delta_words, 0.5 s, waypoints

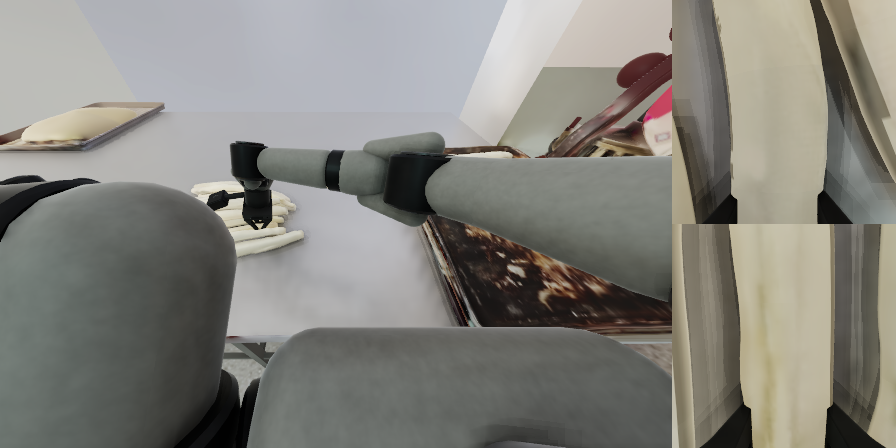R -211 405 384, -20 98 -4, -22 0 97, 24. L -397 405 341, 48 88 3, 8 -1 -100, 26. Base. Camera 422, 0 72 70, 100 0 0

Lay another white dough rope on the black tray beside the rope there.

R up 11 near 2 tipaway 0 close 2 L up 12 tipaway 0 close 1 B500500500
